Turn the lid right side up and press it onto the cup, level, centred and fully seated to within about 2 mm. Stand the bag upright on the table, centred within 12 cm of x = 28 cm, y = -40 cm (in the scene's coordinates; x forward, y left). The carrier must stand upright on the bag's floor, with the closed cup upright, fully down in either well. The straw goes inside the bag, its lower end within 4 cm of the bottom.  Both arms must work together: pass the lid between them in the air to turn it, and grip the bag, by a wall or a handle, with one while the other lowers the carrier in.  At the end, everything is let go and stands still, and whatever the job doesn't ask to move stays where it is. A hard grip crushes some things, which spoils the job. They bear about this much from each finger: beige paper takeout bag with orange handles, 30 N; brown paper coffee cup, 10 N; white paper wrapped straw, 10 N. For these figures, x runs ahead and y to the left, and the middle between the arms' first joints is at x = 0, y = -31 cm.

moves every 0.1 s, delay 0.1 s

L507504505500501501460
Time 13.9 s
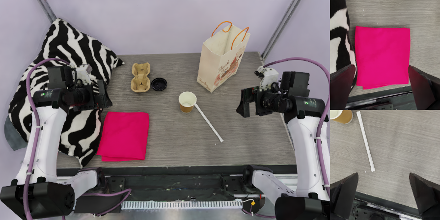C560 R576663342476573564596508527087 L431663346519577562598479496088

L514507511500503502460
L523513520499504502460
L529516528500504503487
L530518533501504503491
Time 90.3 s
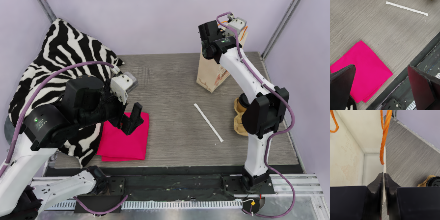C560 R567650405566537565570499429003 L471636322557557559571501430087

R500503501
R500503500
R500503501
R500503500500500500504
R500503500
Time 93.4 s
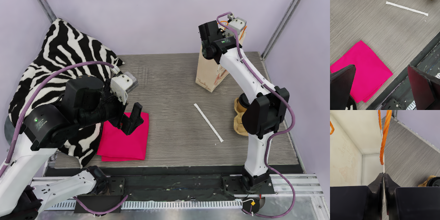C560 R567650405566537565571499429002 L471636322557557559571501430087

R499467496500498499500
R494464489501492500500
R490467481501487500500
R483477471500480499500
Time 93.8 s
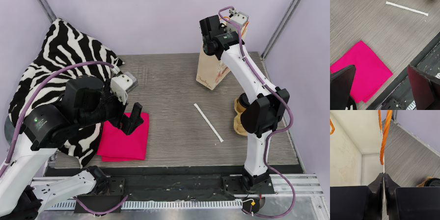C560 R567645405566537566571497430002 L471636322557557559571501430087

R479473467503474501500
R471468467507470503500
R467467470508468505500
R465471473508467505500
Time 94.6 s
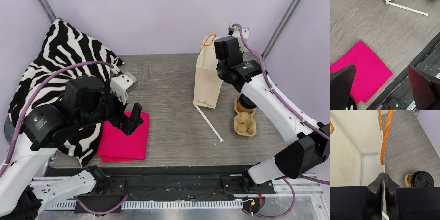C560 R559644382531542585595494469002 L471636322557557559571501430087

R463475470508466504500
R462477469508465504500
R462478468507465504500
R462479467507465503500
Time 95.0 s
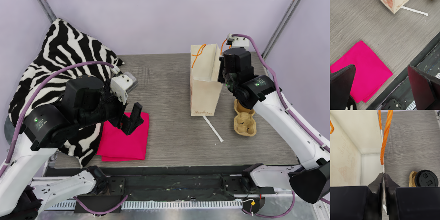C560 R553643372506542590600496495002 L471636322557557559571501430087

R461479467507465503500
R461482464506464503500
R462482463506464503500
R463484461505464502500
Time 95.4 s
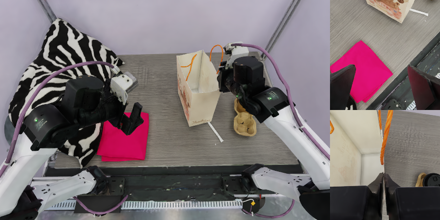C560 R546641362481541589598498522002 L471636322557557559571501430087

R464486458504464501500
R464488457504464501500
R464490456504464501500
R468497460504467501500
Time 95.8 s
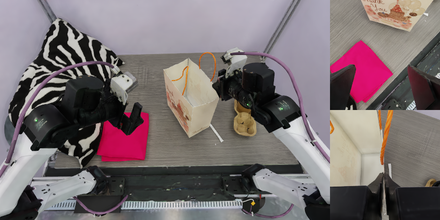C560 R539639352457540581588499547002 L471636322557557559571501430087

R471503464504471502500
R477513474504478502500
R481518482504483502500
R484514490506487503500 L508500497500499498495
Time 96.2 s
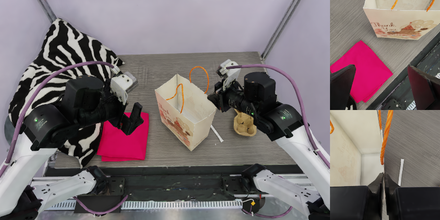C560 R535646343443543570577500564002 L471636322557557559571501430087

R485508496508490504500 L515500494500497497495
R486505497506492503500 L529500489499495493491
R488503498504492502500 L537501489499492490491
R489502497503493501500 L539501491499489489491
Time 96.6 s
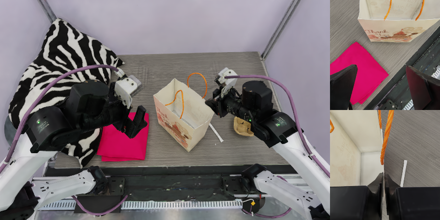C560 R533650342439539569575499566002 L477635318560556557570499428079

R490502496502493501500 L538500495499487488491
R490502496502493501500 L533497499499486488491
R491502495501493500500 L528496501499486488491
R491502495501493500500 L522496501499488490491
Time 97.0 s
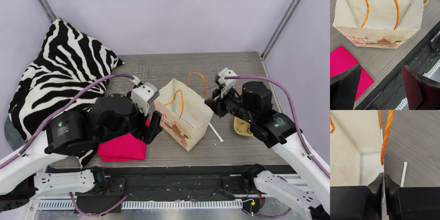C560 R533650342439537569575499567002 L489637314561554559573492432067

R491502495501494500500 L518496501500490491491
R491502495501494500500 L514498501500492493491
R492502495501494500500 L512499502500493494491
R494502496500495500500 L511500501500494495491
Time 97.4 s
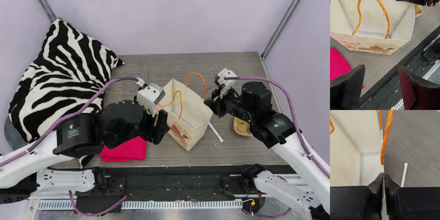C560 R532650342437537569573498568002 L494636313560550562576487437055

R496502497499497500500 L511500501500494495491
R497502497 L511501500500495496491
R499502498 L510501500500495496491
R499501498 L508501501500496497491
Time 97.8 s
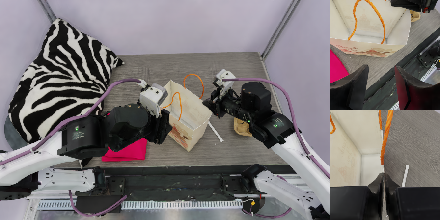C560 R531650342435536567571497571002 L498636312560548564578484439042

R500502499498500500534 L505501502500497498493
R500502499498500500534 L503501502501497498500
R501500500499501501527 L502501502501497498500
R502494502 L502501502
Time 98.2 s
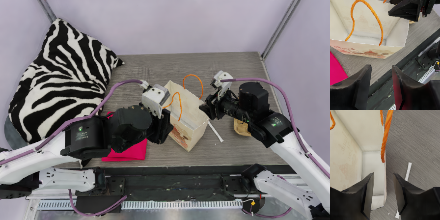C560 R530652341434539564569499572034 L499636312560548565578483440035

R502491503503502502500 L501501502
R502490503504502502500
R502491503504501501500
R501492503503501501500
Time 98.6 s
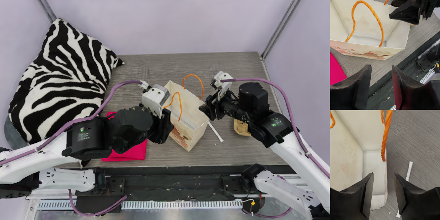C560 R530652340434539564570499572035 L499636312559546566579483442035

R501494504503501501500
R500495504
R500495503
R500496502
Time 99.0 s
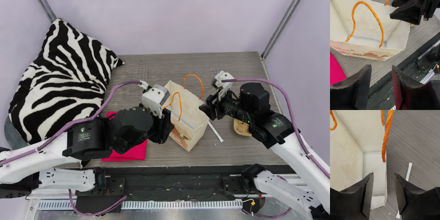C560 R530651340434538565570499572035 L499636312559546567580483442035

R500498501
hold
hold
hold
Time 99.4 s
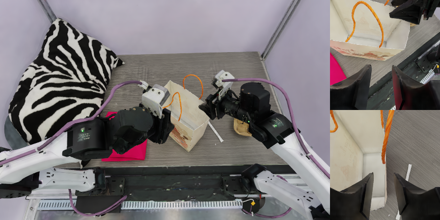C560 R530651341434537565570499572035 L499636312559546567580483442035

hold
R501495499 L503502503499501501500
R502491498 L506504506
R507480494 L514507514498500502500
R511469491499501499500 L521511522497500503500
R525468489497504498500 L525513525497501503500
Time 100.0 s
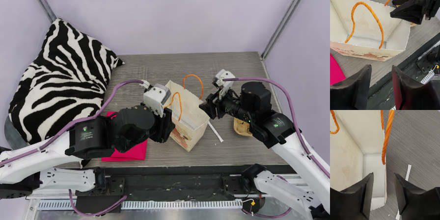C560 R531648341434536566570498571035 L501638314558548566580483443035

R536476487495505497500 L525508523498502501500
R533493487493504496500 L520497515500503498500
R535505485490504495540 L516491511501503497500
R535511484489503495540 L514490510502503497500
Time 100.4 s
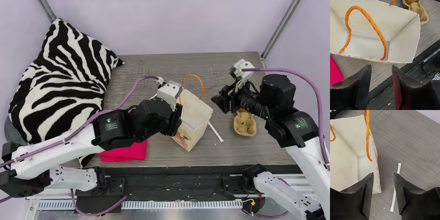C560 R540638340439535572576498565041 L506645320554553565582484445035

R543511486488505495540 L513491511502503497500
R535508486491504496514 L511493510502502498500
R531508484490502496509 L510493509501502498500
R531511484490502497500 L508494507501502498500
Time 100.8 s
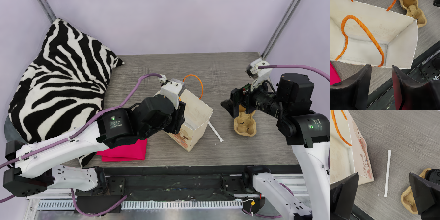C560 R554639339449542575583499556086 L508645322555552565581484444035

R538512485489504497500 L508494508501502498500
R527511487491502498500 L507493507502502498500
R519519490489502498500 L506493506
R516528496487504499500 L505494505
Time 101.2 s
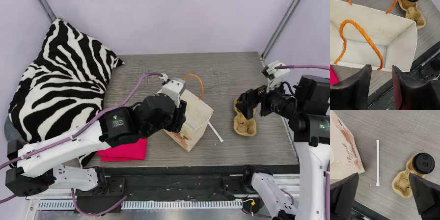C560 R567641338459548578588499547086 L510645323556552565581483444035

R516529499487505499500 L504495504
R518538504485510499500 L504495504
R518546507483512499500 L504496504
R517546508484513498500 L503495504
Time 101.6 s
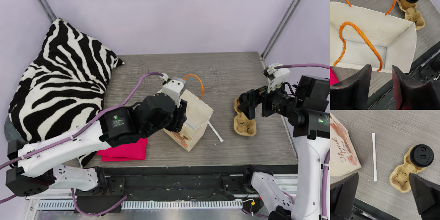C560 R572647339464555576591501542086 L510645323556551565581483444035

R519544512485516498500 L502494502
R519542515487517498500 L502493501
R518539514488516498500 L501495500
R519539515488517498500
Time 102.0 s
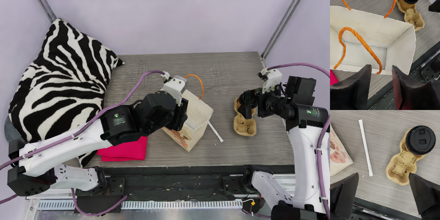C560 R577661342475566571595504529086 L511644324557551565580483443035

R520540516488518498500
R518539515489517498500
R518541514488517498500 L499501500499500500495
R518540514489518497500 L499501500499500500495
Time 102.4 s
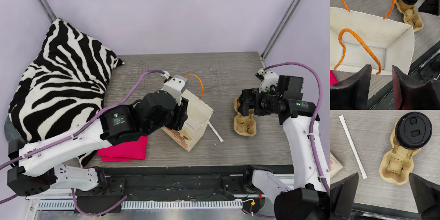C560 R582672347487574566599505515086 L511643324557550565580483442034

R517537514489517497500 L499501500499500500494
R516536512490516497500 L499501499500500500494
R514530509491514498500 L500501499500500500495
R512526506492512498500 L499501499500500500494
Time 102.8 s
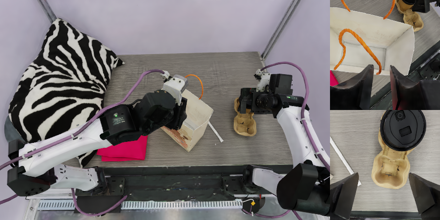C560 R587682351498580559600503500086 L511643324557550565580483442026

R510523504493510498500 L499501499500500500494
R508520502494508498500 L499501499500500500494
R506517500494507499500 L499501499500500500494
R504516499494506499500 L500501499500500500494
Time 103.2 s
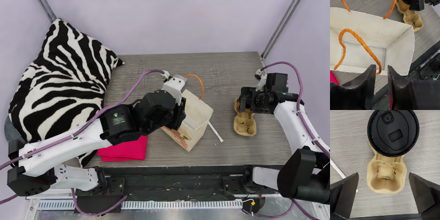C560 R590687354504583556600501492086 L511643324557550565580483442019

R503516498494506499500 L499501499500500500494
R504516499494505499500 L499501500500500500494
R504515499494505499500 L499501500500500501495
R503514498495505500500 L500501499500500500495
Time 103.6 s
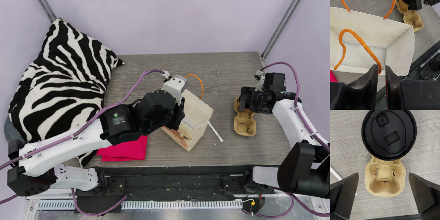C560 R591690355507584554599500488086 L511643324557550565580483442011

R502511497495504500500 L499501500500500500495
R501507496496503500500 L499501500500500500495
R501507495496502499500
R501507495496502499500
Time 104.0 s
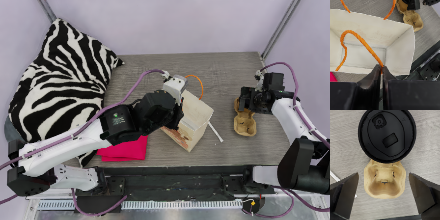C560 R592691356507585553599500486086 L511643324558550565580483442003

R501507495496502499500
R500506495497501500500 L500501500500500501507
R499505496
R499503496
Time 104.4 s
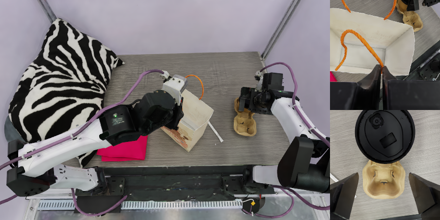C560 R592692356509585551599499485086 L511643324558550565580482442003

R499503496
R499503496
R499503496
R499502497
R499501498
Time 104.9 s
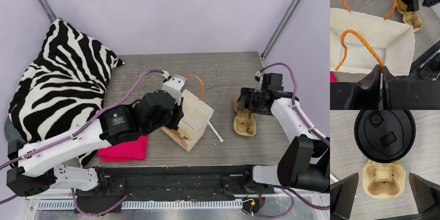C560 R592693355509586551599499485086 L511643324558550565580482442003

hold
hold
hold
hold
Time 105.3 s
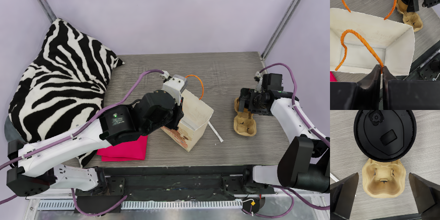C560 R592693354509586550599499485086 L511643324558550565580482442003

hold
L499501499501499499500
L498501499503499498500
L496500497507499494500
L494499496512499490500
L493499493515500486500
L494499493517500485500
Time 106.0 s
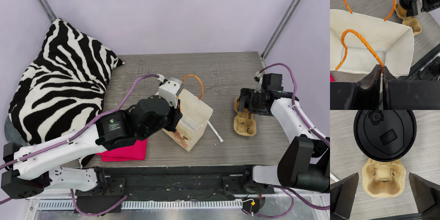C560 R592693354509586550599499485086 L509643323560542568579481442003

L497499495519500484500
L498499495519500484500
R500506502 L498499495519500484500
R500512505500501500500 L497500494519500484500
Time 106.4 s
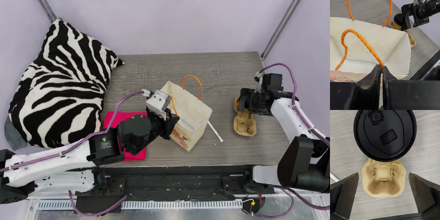C560 R592693354509586550599499485086 L507642321565519574576479439003

R501524508500502500500 L497501494519500484500
R501529513501503500500 L497501494518500485500
R503526515503503499500 L498501495514500488500
R504520516504503499500 L497501494514500489500
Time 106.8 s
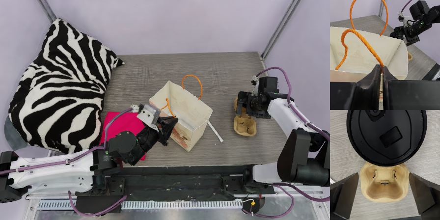C560 R592701354508589546599499484086 L505642320565495576573478436003

R504514516506503498500 L496502494513500490500
R504512514506503498500 L496503494513501490500
R504511511505502498500 L496501494512501490500
R504509510504502499500 L496500495511500491500
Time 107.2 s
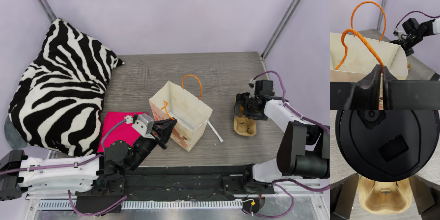C560 R592707355509588547599499483086 L504643318563480575572479434003

R503510509503501499500 L496501495510500492500
R503509508503501499500 L495501495509501492500
R503506508504501499500 L496502495507501495500
R503505507504501499500 L496503494506502496500
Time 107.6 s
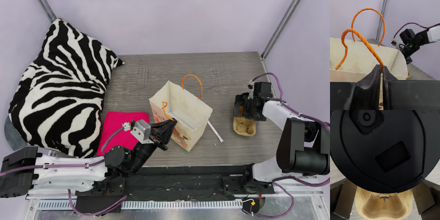C560 R592710356509588547598499483086 L504643318561469573571479433003

R503506507504501499500 L496503494506501496500
R502504506503501499500 L497503495505502497500
R502503506 L498503496504502498500
R502501505 L498502496503502499500
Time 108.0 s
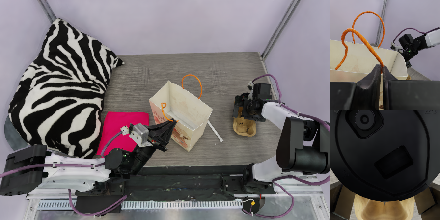C560 R592711356510587548598499482086 L504643318559464572570479432003

R502501505 L498502496503502500500
R502500505 L499502496502502500500
R502500505 L499502496
R502500504 L500502497
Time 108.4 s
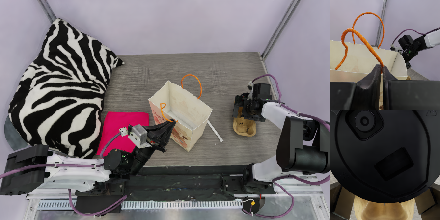C560 R592711357510587548598499482086 L503643317559462572570479432003

R502500503 L501502498
R501500502 L502502498
L502502498
L502502498
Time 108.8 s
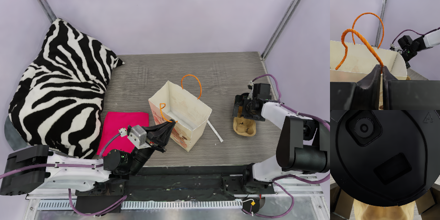C560 R592712358510586550598499482086 L503643317559462571570479431003

L502502499
L501502499
L501502500
hold
L501502500
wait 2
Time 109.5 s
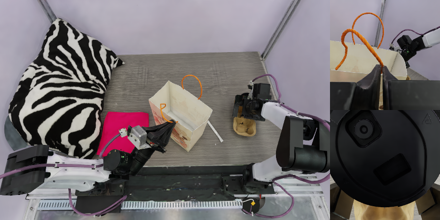C560 R592711358511586550598499482086 L503643317560461570569480431003

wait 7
R500500499500500500492
R500500499500500500492
R500500499500500500484
R500500500500500500484
R500500500500500500484
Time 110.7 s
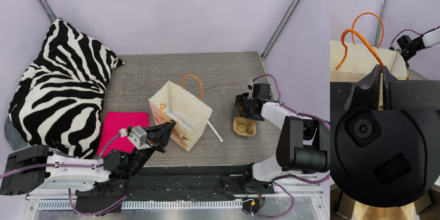C560 R592712358511586550598499482081 L503643317560461570569480430003

R500500500500500500492
R500500500500500500492
R500494500500500500492
R500489500
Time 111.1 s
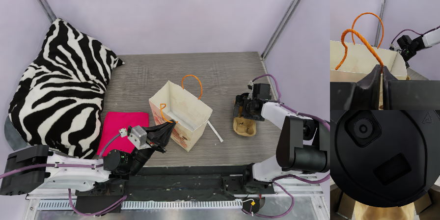C560 R592712358511586550598499482080 L503643317560461570569480430003

R500474500
R500460499
R497443501502498500490
R494432504504497500490
R483427502506492501490
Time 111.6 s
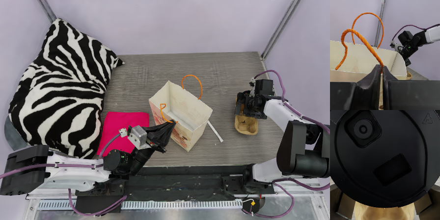C560 R592703358510587549598498482080 L503643317560461570569480430003

R473426498507487502490
R464426495508482502490
R459424494509479503490
R456422495510476503490
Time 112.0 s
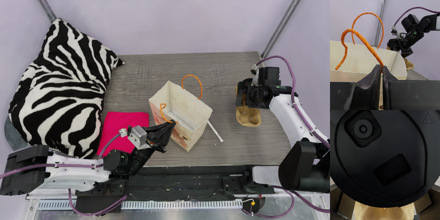C560 R585683359505582557600500491080 L503643317560461570569480430003

R456422494510475503490
R456423493511475503490
R455423492511475502490
R455423491511475502490
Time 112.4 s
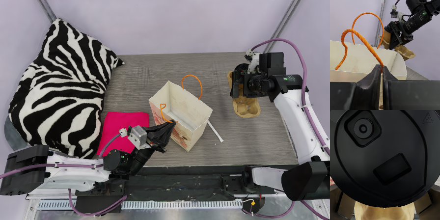C560 R572661360490576565599502513080 L503643317560461570569480430003

R455422491512475502490
R456425492511475502490
R457431493510475502490
R453438487508475501490
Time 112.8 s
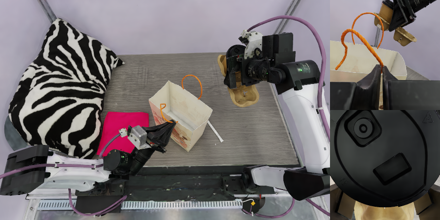C560 R559636360474566571594500534080 L503643317560461570569480430003

R450442481507476501490
R452459471504478501490
R458475466502482501490
R468491466500486500490
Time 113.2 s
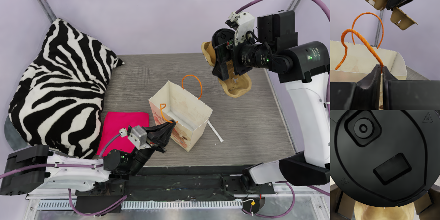C560 R543620356457560568584498554080 L503643317560461570569480430003

R470493466500488500490
R471490466502489501490
R473488467503491502490
R472488467503492502490
